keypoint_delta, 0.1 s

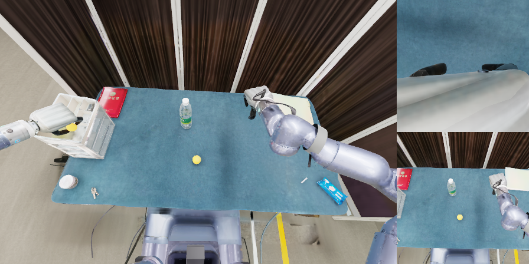R 223 516 366, -3 100 -1, -6 1 100, 54, tips -3 88 122, -14 133 142, -18 79 85, -37 77 79, -49 76 65. L -480 561 302, 0 100 0, 59 0 81, 30, tips 11 91 115, 32 119 141, 28 79 84, 40 80 69, 58 77 63. Camera 794, 3 89 46, 100 -4 0

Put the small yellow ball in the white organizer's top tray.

R500500500501500495500500505t500501499i500499500m500500500 L499518499482500476517500524t500500500i500500500
